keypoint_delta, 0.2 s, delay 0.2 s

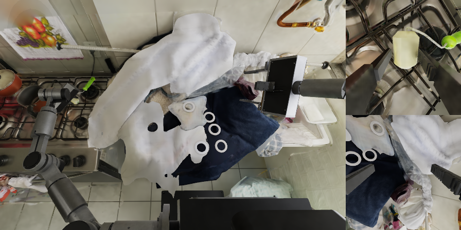R 261 474 367, -38 72 58, 9 -60 80, 92. L -586 818 531, -19 86 47, 62 -27 74, 39. Camera 893, 0 88 47, 100 0 0

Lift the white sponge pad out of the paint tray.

R500500500 L503505499511499509489506484
